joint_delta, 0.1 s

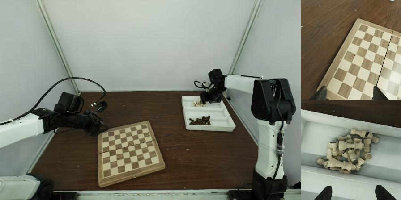R joints 6 121 97 -40 -1 -1, 505 -342 83, 43 5 -90, 12 -99 0, 61. L joints -23 65 42 -24 19 19, 268 225 150, 46 -56 -69, -77 -64 1, 60. Camera -177 6 656, 78 0 -63, -1 -100 -1

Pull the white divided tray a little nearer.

R500500500500500500499 L496504520493517511499
